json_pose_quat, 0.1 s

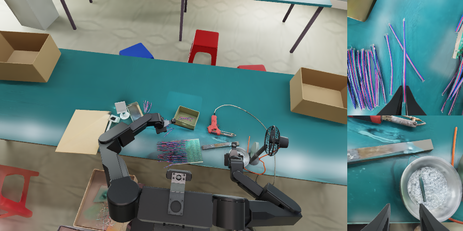R 350 -316 104, 57 -11 -82, 1 -99 14, 35. L 509 122 43, 8 -21 -97, -95 -31 -1, 4. Camera -102 18 1269, 52 3 -86, 10 -99 2
{"right": {"position": [0.350, -0.316, 0.104], "rotation": [0.067, 0.953, 0.027, 0.295], "gripper": 0.035}, "left": {"position": [0.509, 0.122, 0.043], "rotation": [0.062, 0.805, -0.583, 0.094], "gripper": 0.004}}

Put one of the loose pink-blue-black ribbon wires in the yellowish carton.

{"right": {"position": [0.350, -0.316, 0.103]}, "left": {"position": [0.529, 0.103, 0.086], "rotation": [0.020, 0.785, -0.612, 0.093], "gripper": 0.000}}
